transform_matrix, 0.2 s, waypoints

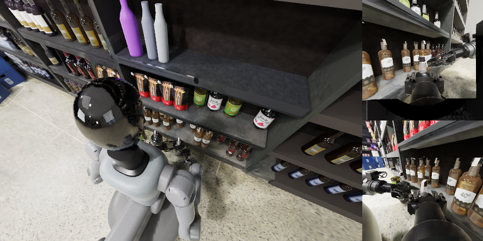R 404 -20 243, 61 73 -31, 77 -64 0, 61. L 397 32 215, 71 -69 -16, -69 -72 0, 60. Camera -107 -260 1367, 54 25 -80, 42 -91 0
right matrix: 0.196 0.766 0.612 0.404 0.239 -0.642 0.728 -0.020 0.951 0.004 -0.309 0.243; gripper: 0.061
left matrix: 0.116 -0.694 0.710 0.397 -0.105 -0.720 -0.686 0.032 0.988 0.005 -0.156 0.215; gripper: 0.060

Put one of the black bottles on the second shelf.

right matrix: 0.199 0.766 0.611 0.421 0.235 -0.643 0.729 0.003 0.951 -0.002 -0.308 0.233; gripper: 0.060
left matrix: 0.114 -0.693 0.711 0.419 -0.107 -0.721 -0.685 0.013 0.988 0.002 -0.157 0.208
